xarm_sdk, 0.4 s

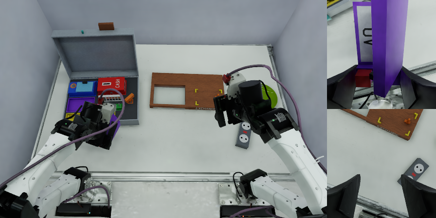R 236 -209 242, 65 26 -71, 38 -93 1, 67. L 179 246 113, 41 -14 -90, -33 -94 -1, 64. Camera -166 6 976, 49 0 -87, 1 -100 0
right.set_servo_cartesian([235.6, -209.2, 241.6, 179.5, -44.7, 22.4])
right.set_gripper_position(645)
left.set_servo_cartesian([178.5, 245.8, 113.4, -179.7, -25.7, -19.3])
left.set_gripper_position(619)

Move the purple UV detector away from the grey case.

right.set_servo_cartesian([235.6, -209.1, 241.8, 179.6, -44.7, 22.3])
right.set_gripper_position(654)
left.set_servo_cartesian([197.5, 195.1, 128.5, -180.0, -29.9, -42.5])
left.set_gripper_position(495)
